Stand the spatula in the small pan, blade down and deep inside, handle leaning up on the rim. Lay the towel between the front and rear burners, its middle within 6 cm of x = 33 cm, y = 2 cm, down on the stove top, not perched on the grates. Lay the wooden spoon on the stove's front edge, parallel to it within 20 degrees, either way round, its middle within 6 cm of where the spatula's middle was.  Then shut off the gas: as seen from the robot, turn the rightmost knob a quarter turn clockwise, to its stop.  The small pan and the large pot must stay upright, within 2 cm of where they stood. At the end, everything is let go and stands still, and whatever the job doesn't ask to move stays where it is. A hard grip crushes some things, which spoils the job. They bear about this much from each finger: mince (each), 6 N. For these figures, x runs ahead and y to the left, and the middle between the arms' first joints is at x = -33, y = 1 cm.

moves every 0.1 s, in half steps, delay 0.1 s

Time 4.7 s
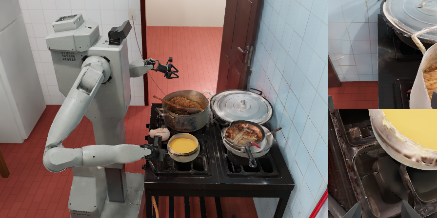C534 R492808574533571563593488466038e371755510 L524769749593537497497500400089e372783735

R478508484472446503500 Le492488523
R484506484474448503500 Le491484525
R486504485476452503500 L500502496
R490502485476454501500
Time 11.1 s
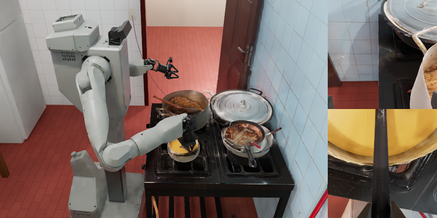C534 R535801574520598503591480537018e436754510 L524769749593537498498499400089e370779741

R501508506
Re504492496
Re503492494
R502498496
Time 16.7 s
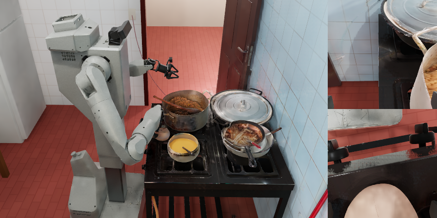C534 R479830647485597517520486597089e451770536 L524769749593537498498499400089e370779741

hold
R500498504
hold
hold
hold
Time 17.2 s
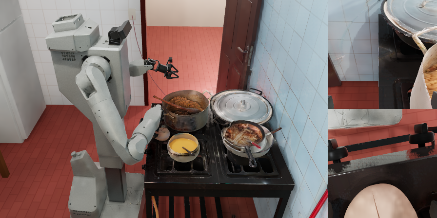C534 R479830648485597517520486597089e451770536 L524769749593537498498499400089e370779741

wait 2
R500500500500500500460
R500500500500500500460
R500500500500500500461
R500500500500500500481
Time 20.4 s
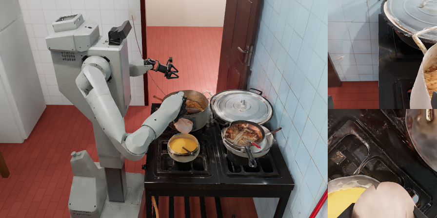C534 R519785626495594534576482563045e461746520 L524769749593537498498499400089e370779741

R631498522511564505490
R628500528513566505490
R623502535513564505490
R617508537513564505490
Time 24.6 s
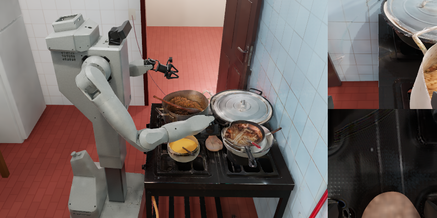C534 R575823638521587546598482489079e470768559 L524769749593537498498499400089e370779741

R480390446500496500500
R481364458502486498500
R489352473502480496500
R475356509504468496500
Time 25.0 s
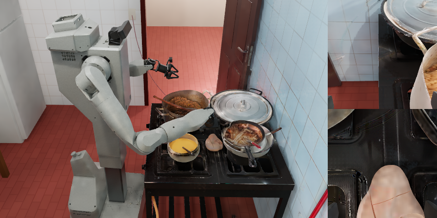C534 R571802630517587547598483494079e470762547 L524769749593537498498499400089e370779741

R460364535504458496500
R431410572506444495500
R414456596505436493500
R399494610506434497500
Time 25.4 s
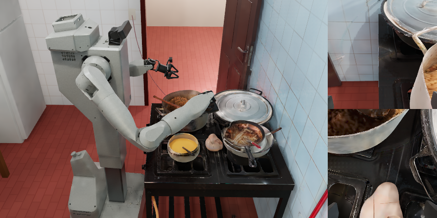C534 R564779636507585553596480520079e476753543 L524769749593537498498499400089e370779741

R392508618506434499500
R398502620508436497500
R402496617508436497500
R402496615506436497500
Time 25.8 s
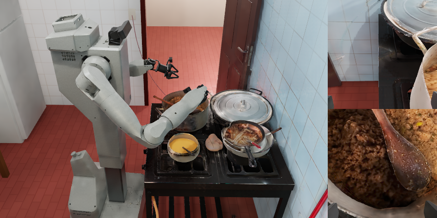C534 R543780658483583554577477560079e479755552 L524769749593537498498499400089e370779741

R404496615508436497500
R417494604508446497500e541474566
R429498588504454498500e542464554
R461492553502468496500
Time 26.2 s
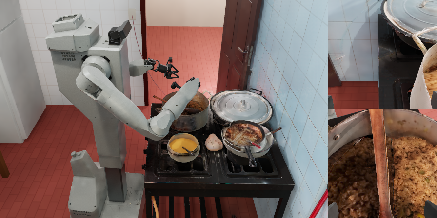C534 R520781683459580544540472587079e485754567 L524769749593537498498499400089e370779741

R485486532504482496500
R491498513500492498500e515478504
R496504502e512482497
R504500498
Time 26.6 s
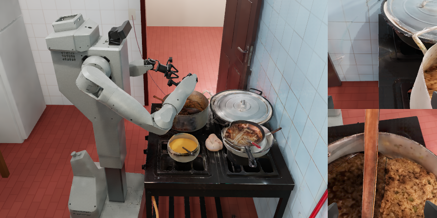C534 R515780689456581540528470591079e490750572 L524769749593537498498499400089e370779741

R508494497
R502500496
R502502496
hold
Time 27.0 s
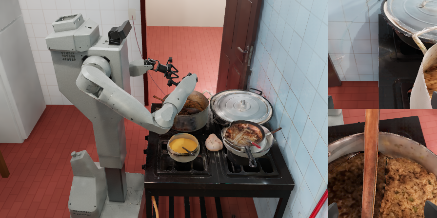C534 R516779689456581540528470591079e490749572 L524769749593537498498499400089e370779741

hold
hold
hold
R490516503498498502466
R479532508494496505466
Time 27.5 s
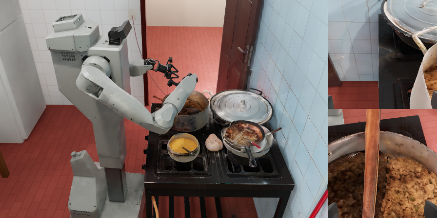C534 R516780689456581539528471591073e490749572 L524769749593537498498499400089e370779741

R466550516491496509480e508494515
R452564523489494511500e508494521
R462550524492496505500
R477528525
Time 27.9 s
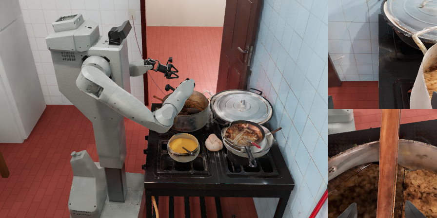C534 R509792690450581532527479594044e490749574 L524769749593537498498499400089e370779741

R484518520
R483520514e507490505
R485516510e508488503
R494502505
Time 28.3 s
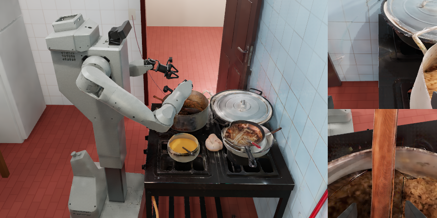C534 R506797692450581532527479594044e490750575 L524769749593537498498499400089e370779741

R507486507
R503492506
R496498504
R496500502
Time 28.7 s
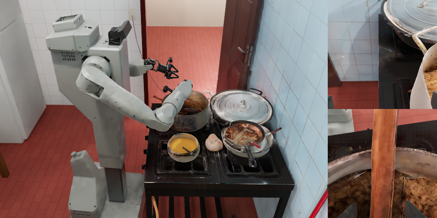C534 R507796693451581532527479594044e491749575 L524769749593537498498499400089e370779741

hold
hold
R500500500500498502460
R500500500500498502460
R500502500500500500471
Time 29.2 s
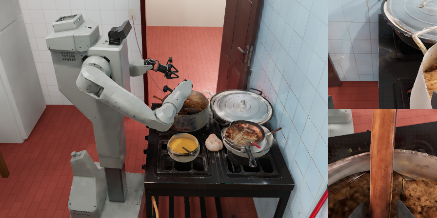C534 R506796693450581532527479594026e491749575 L524769749593537498498499400089e370779741

R500502500500500500479
R500500500500500500479
R500500500500500500479
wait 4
R502478500497500492490
R502456500496500484490
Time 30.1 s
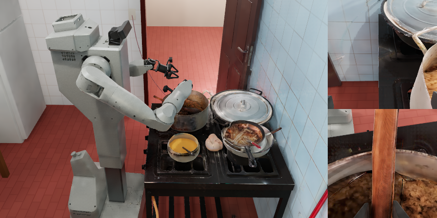C534 R506795693451581532527479594022e492748575 L524769749593537498498499400089e370779741

R501426492495502474490
R506406483493508469490
R503426455493520475490e517442436
R499454432494532485490e498460412
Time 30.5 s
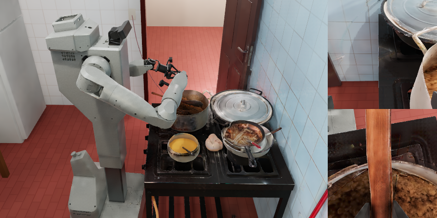C534 R504782692465589530528479594021e494742571 L524769749593537498498499400089e370779741

R496486412495538492490
R492506406498540496490
R490510411500542500490
R486510411498542500490
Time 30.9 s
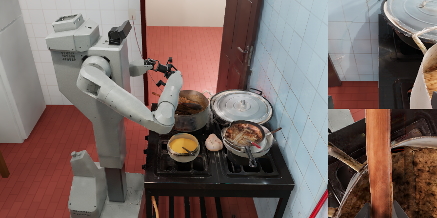C534 R503779677479591535550480584021e491738553 L524769749593537498498499400089e370779741

R484510411498542500490
R482512411500540500490
R478520410500540500490
R476526410498542500490e414526415
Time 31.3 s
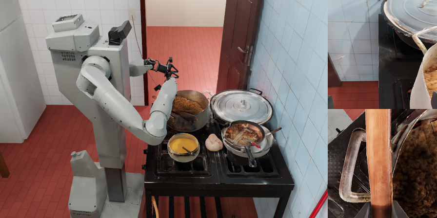C534 R500780661490592539572480566021e479740535 L524769749593537498498499400089e370779741

R470532411498542502490e407528420
R466538413500540504490
R462544412498538504490
R460548410498538504490
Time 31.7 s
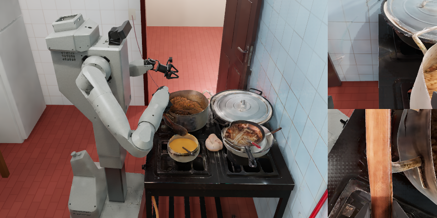C534 R495786644501592540588480543021e462744520 L524769749593537498498499400089e370779741

R459548416498536504490
R457550420499534506490
R456550428499532506490
R458550432498530504490e397508461
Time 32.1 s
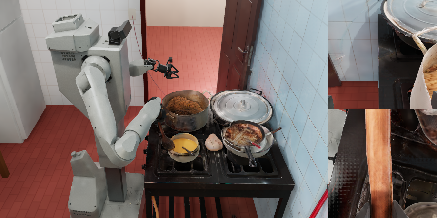C534 R489795629510592538596481519021e443746508 L524769749593537498498499400089e370779741

R461554438499526506490e402506469
R461560438501526506490e404502470
R461586440499522506490e409502476
R463606438499520506490e415502481
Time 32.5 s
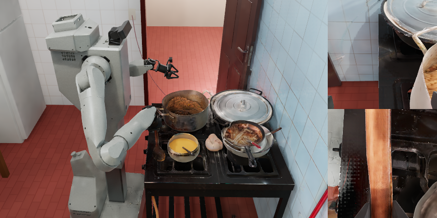C534 R484803618515592537598482503021e427747503 L524769749593537498498499400089e370779741

R471616455498512504490e437512495
R480618466498506504490
R488588483
R497558494
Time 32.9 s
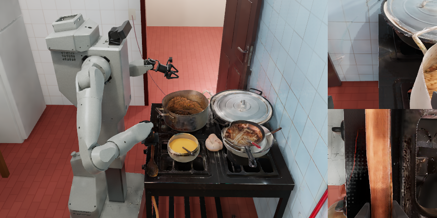C534 R479825610515593534599486495021e416749501 L524769749593537498498499400089e370779741

R504532504
R504526504
R500514504
R498508502
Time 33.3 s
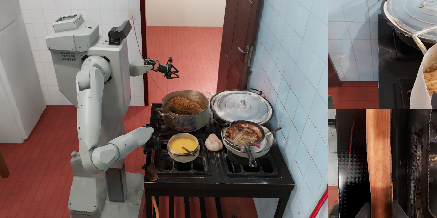C534 R480831609516593535599485495021e415751503 L524769749593537498498499400089e370779741

R496502502
R496502502
R496502502
hold
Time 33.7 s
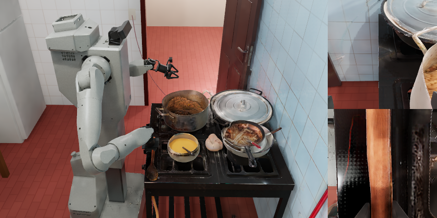C534 R480832609516592534599485495021e415752503 L524769749593537498498499400089e370779741

hold
hold
R500500502500500500522
R500500500500500500522
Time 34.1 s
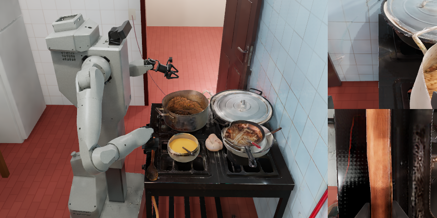C534 R480832609516592535599485496022e415752503 L524769749593537498498499400089e370779741

R502500500500500500519
hold
hold
hold
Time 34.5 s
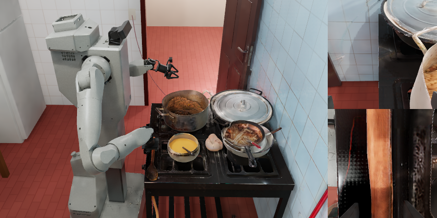C534 R480832610516592535599485496041e415752503 L524769749593537498498499400089e370779741

hold
R497480492
R494462487500500498500
R483454478504508496500
R480454464508516495500
R466480464510522497500
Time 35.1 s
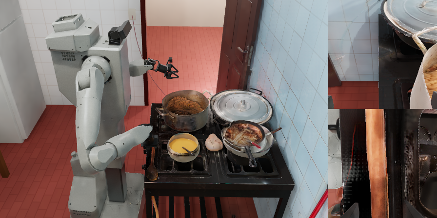C534 R480824608521591537598481491041e412748500 L524769749593537498498499400089e370779741

R455502471512524501500
R455512477516524498500
R457512479516526498500
R457510475516528496500
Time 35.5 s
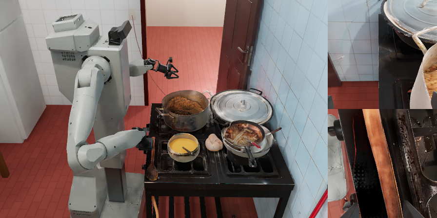C534 R475823603531586542594480472041e401740495 L524769749593537498498499400089e370779741

R457512475518530496500
R453514473520532498500
R450514469522536496500
R446514466523540493500
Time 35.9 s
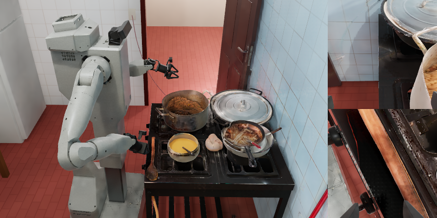C534 R469824599546577545583481448041e392733493 L524769749593537498498499400089e370779741

R442516464526542495500
R440520464527546493500
R440524462529552491500
R443538478527550489500
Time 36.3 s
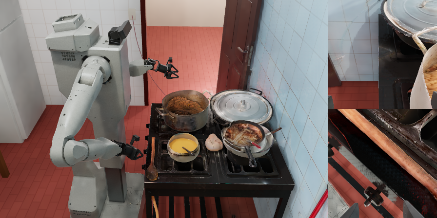C534 R461825592567563540559488420041e384728492 L524769749593537498498499400089e370779741

R453550491525546487500
R471554513521538486500e439582551
R480552522515530486500e438586559
R488554523511528487500e441586565
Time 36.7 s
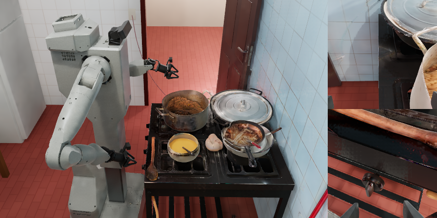C534 R454834589582550526532497405041e376737498 L524769749593537498498499400089e370779741

R487558530509526487500
R493560531507524487500
R500556532504522485500
R503552532504520485500e442574591
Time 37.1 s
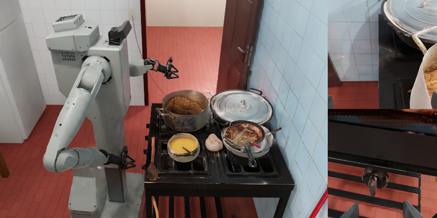C534 R452844592589542515517499402041e368751508 L524769749593537498498499400089e370779741

R503550530505520487500e434568600
R493546527505518491500e438554591
R485544528505514493500e449544584
R486526522504508498500
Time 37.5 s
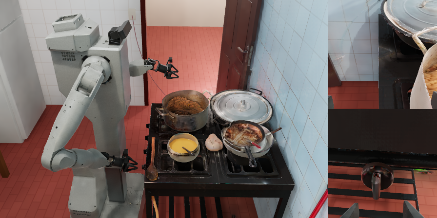C534 R455852595595532504504499400041e358764524 L524769749593537498498499400089e370779741

R493508511
hold
R505496493
R504496496
